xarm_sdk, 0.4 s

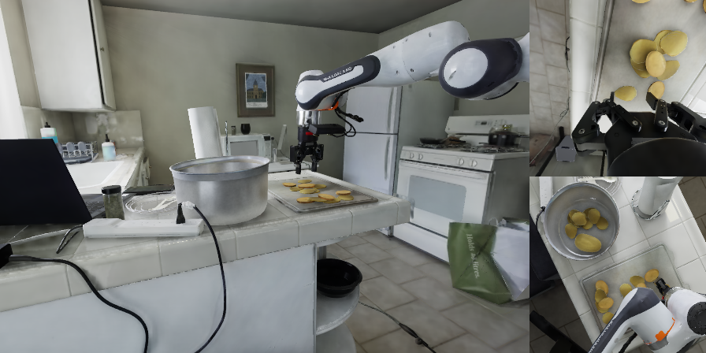R 779 -123 48, 4 2 -100, 23 97 3, 73. Camera 219 692 243, 67 -71 -21, -73 -68 -3
arm.set_servo_cartesian([779.4, -123.3, 48.3, 178.3, 2.0, 166.6])
arm.set_gripper_position(709)

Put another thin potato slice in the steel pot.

arm.set_servo_cartesian([779.7, -128.8, 48.1, 180.3, 2.1, 166.7])
arm.set_gripper_position(711)
